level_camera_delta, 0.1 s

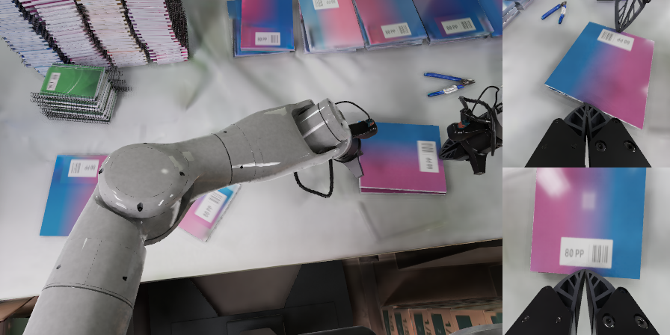R 452 783 333, -26 96 -1, 1 1 100, 0. L 244 782 343, 52 83 21, 36 1 -93, 0. Camera 815, 0 93 36, 100 0 0

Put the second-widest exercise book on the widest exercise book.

R495505510501499502501 L512501499499500498500
